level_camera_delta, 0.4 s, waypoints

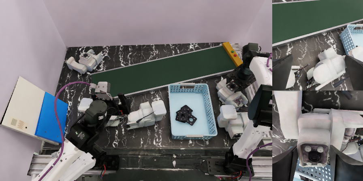R 459 864 543, 17 97 18, 55 6 -84, 53. L -110 737 410, 31 28 91, 92 -31 -22, 92. Camera 968, -4 85 52, 100 5 0

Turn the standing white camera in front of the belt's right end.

R501504503502500500459 L500500500
